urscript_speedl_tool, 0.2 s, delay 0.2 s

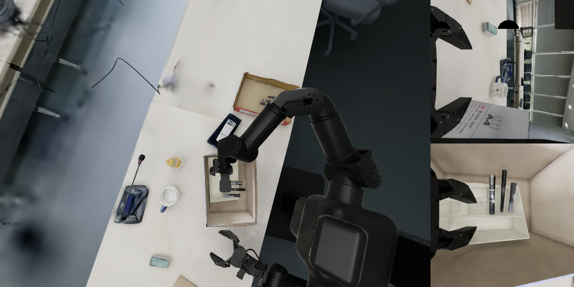R 36 962 -41, 2 96 -26, -100 1 -2, 59. L -12 973 -381, -88 29 37, 38 -2 92, 108. Camera 1056, 1 99 12, 100 -1 0

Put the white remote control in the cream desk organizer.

speedl(in_tool([-0.001, -0.028, -0.270, -0.09, 0.27, 0.07]), a=5) # right
rq_move(112) # right
speedl(in_tool([0.000, 0.000, 0.000, 0.00, 0.00, 0.00]), a=5) # left
rq_move(0) # left
